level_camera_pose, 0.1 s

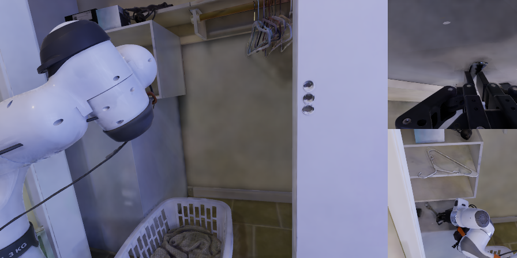R -430 12 948, -30 62 72, -92 0 -39, 11. Camera 835, -2 20 98, 99 10 0
R393503487470562572408500461011

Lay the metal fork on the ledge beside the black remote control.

R393503487470562572408500461028
